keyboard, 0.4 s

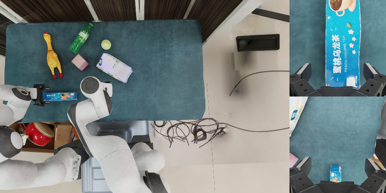R -266 1053 97, -17 98 -1, 3 -1 -100, 85. L -649 1279 105, 34 94 2, 2 1 -100, 85. Camera 1315, 1 100 8, 100 -1 0

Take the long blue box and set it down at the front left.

L> a11 r30
